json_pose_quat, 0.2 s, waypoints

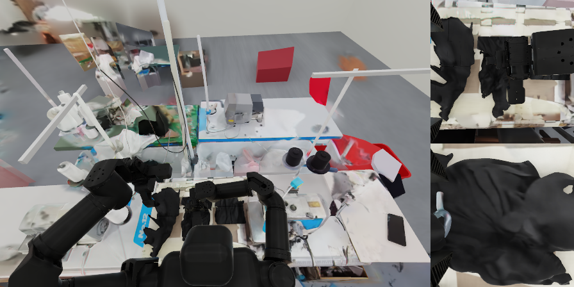R 365 91 38, 11 6 -99, -9 99 5, 80. L 302 204 404, 3 -21 -98, -100 1 -4, 94. Camera -52 -39 1123, 66 0 -75, -4 -100 -3
{"right": {"position": [0.365, 0.091, 0.038], "rotation": [0.058, -0.042, 0.997, 0.028], "gripper": 0.080}, "left": {"position": [0.302, 0.204, 0.404], "rotation": [0.064, 0.697, -0.708, 0.088], "gripper": 0.094}}

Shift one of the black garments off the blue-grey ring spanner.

{"right": {"position": [0.366, 0.091, 0.034], "rotation": [0.059, -0.042, 0.997, 0.027]}, "left": {"rotation": [0.065, 0.697, -0.709, 0.088]}}
